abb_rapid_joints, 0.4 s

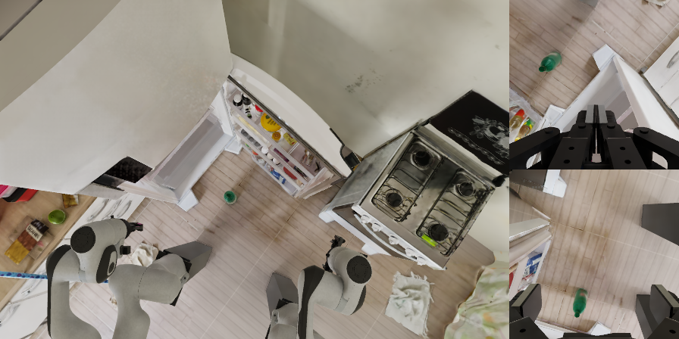R joints 1 -41 1 -153 1 114 46, 337 -293 315, 3 1 -100, -100 0 -3, 85. L joints 11 -82 22 -167 21 93 128, 169 438 318, 11 2 -99, -38 93 -2, 1. Camera 339 8 1475, 17 7 -98, 36 -93 0
T_ROB_R: MoveAbsJ [1.1,-41.1,0.5,-152.8,1.1,113.5,45.8], vmax, fine, tool0;
T_ROB_R: g_MoveTo 85.0;
T_ROB_L: MoveAbsJ [11.0,-81.6,21.6,-167.4,21.0,93.3,128.2], vmax, fine, tool0;
T_ROB_L: g_MoveTo 1.3;

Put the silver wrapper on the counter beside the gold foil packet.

T_ROB_L: MoveAbsJ [2.5,-76.8,11.8,-166.8,14.3,100.4,119.2], vmax, fine, tool0;
T_ROB_L: g_MoveTo 0.0;
